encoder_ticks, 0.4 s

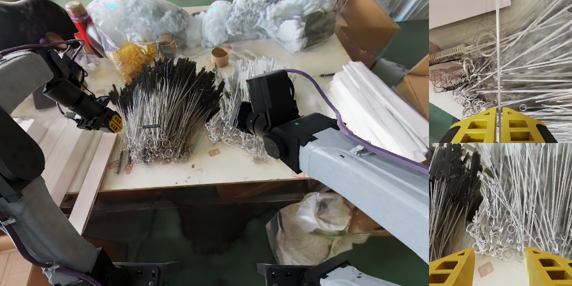R joints 23 83 54 -13 9 33, 382 -93 163, 73 15 -67, -10 -94 -32, 39. L joints 17 124 104 -76 19 -56, 394 295 97, 2 -34 -94, 96 -25 11, 1. Camera 62 -23 570, 50 4 -87, 1 -100 -4
2314,2989,2657,1898,2145,2422,39,2243,3455,3234,1185,2265,1406,1

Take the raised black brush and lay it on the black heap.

2440,2961,2542,2151,2238,2564,40,2220,3410,3188,1142,2330,1236,0
